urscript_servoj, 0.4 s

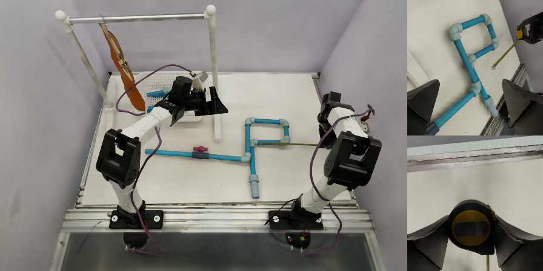R joints -17 99 72 -51 37 73, 304 -478 96, -5 -61 -79, -100 7 0, 55. L joints -27 101 76 -4 33 -34, 385 -7 202, 40 -81 -43, -41 -57 71, 84. Camera -164 49 967, 49 0 -87, 0 -100 0
servoj([-0.3005, 1.7334, 1.2497, -0.8982, 0.6449, 1.2815]) # right
rq_move(94) # right
servoj([-0.4650, 1.7701, 1.3183, -0.0743, 0.5777, -0.5923]) # left
rq_move(6) # left

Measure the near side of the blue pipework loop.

servoj([-0.3103, 1.8021, 1.1226, -0.7355, 0.6740, 1.3061]) # right
rq_move(167) # right
rq_move(5) # left
